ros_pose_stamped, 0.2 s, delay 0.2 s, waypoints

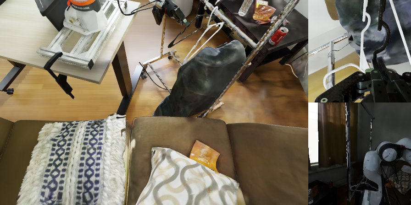R 464 190 267, 84 -51 -15, 11 44 -89, 6. Camera 518 -645 900, -13 43 -89, 96 29 0
pose: {position: {x: 0.4635, y: 0.1903, z: 0.2665}, orientation: {x: -0.216, y: 0.725, z: -0.485, w: 0.438}}
gripper: {position: 0.0055}

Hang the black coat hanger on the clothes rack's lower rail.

pose: {position: {x: 0.4635, y: 0.1903, z: 0.2665}, orientation: {x: -0.218, y: 0.727, z: -0.482, w: 0.438}}
gripper: {position: 0.0455}
